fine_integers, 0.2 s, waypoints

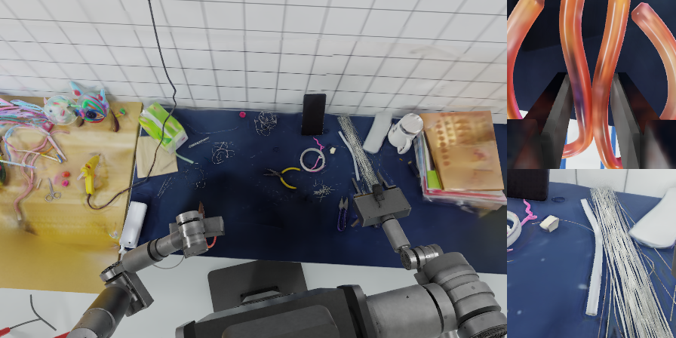R 370 -421 92, 92 0 -38, 1 -100 2, 80. L 312 146 65, -1 1 -100, -8 -100 0, 18. Camera 121 20 1287, 29 -7 -95, -22 -98 0
37027,-42127,9237,26017,378,17379,8000,31240,14602,6460,-31344,1179,139,1804

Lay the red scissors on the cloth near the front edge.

37063,-41955,9378,26021,381,17368,8000,31191,14350,5479,-31401,1184,165,0
